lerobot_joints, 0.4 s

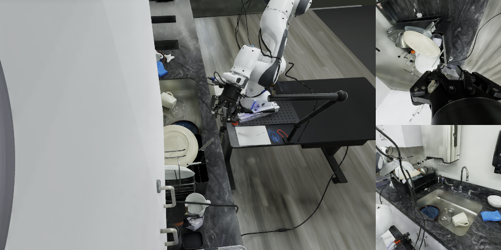R joints 50 -26 6 -157 11 179 -43, 322 432 292, 44 59 -67, -89 20 -41, 55. Camera 498 1080 1069, -4 -63 -78, -100 6 0
{"j1.pos": 49.6, "j2.pos": -25.7, "j3.pos": 6.0, "j4.pos": -156.8, "j5.pos": 11.2, "j6.pos": 178.9, "j7.pos": -42.8, "grip.pos": 63}

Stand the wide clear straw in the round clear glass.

{"j1.pos": 51.2, "j2.pos": -23.4, "j3.pos": 4.9, "j4.pos": -155.1, "j5.pos": 11.1, "j6.pos": 180.6, "j7.pos": -44.4, "grip.pos": 63}
